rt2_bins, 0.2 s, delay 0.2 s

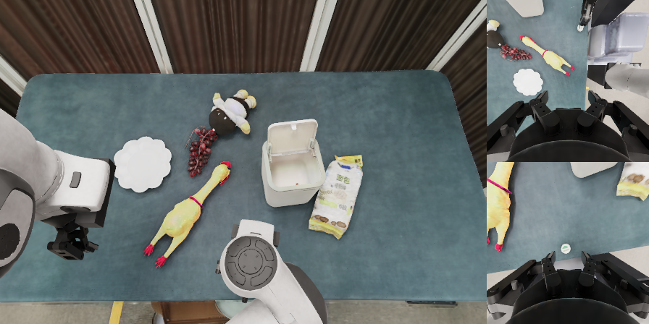R 249 -26 94, 1 0 -100, -15 -99 0, 56. L 320 245 300, -5 -2 -100, -100 -1 5, 85. Camera 205 -21 843, 40 2 -92, 3 -100 -1

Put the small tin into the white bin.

0 127 128 123 128 128 128 85 128 128 128 128 128 128 0
